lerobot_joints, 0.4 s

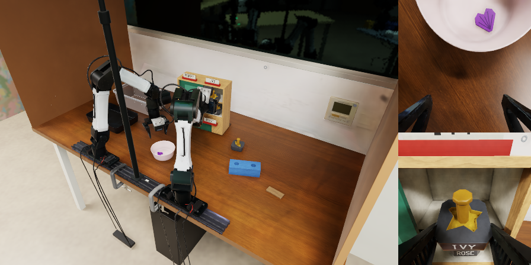R joints 27 107 52 51 20 2, 491 -70 213, 99 11 -7, 11 -99 0, 60. L joints -17 103 64 -53 14 102, 268 118 55, -13 -23 -97, -87 50 0, 81. Camera -598 -742 901, 67 47 -57, 57 -82 -1
{"right_j1.pos": 26.6, "right_j2.pos": 107.2, "right_j3.pos": 52.1, "right_j4.pos": 50.8, "right_j5.pos": 20.3, "right_j6.pos": 1.8, "right_grip.pos": 65, "left_j1.pos": -17.2, "left_j2.pos": 103.0, "left_j3.pos": 63.5, "left_j4.pos": -53.1, "left_j5.pos": 13.9, "left_j6.pos": 102.0, "left_grip.pos": 88}

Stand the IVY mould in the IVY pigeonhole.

{"right_j1.pos": 25.5, "right_j2.pos": 106.7, "right_j3.pos": 58.8, "right_j4.pos": 38.7, "right_j5.pos": 18.9, "right_j6.pos": 3.4, "right_grip.pos": 21, "left_j1.pos": -17.2, "left_j2.pos": 103.0, "left_j3.pos": 63.5, "left_j4.pos": -53.1, "left_j5.pos": 13.9, "left_j6.pos": 102.0, "left_grip.pos": 88}
